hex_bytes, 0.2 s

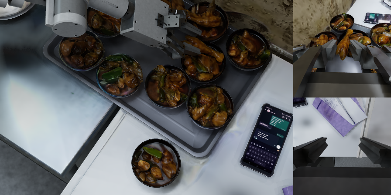R 353 865 -27, 1 100 3, 84 1 -54, 74. L 109 952 486, 71 70 2, -8 12 -99, 33. Camera 1043, 0 94 34, 100 0 0

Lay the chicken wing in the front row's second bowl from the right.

8008008008008008000008437F57C9800800800931
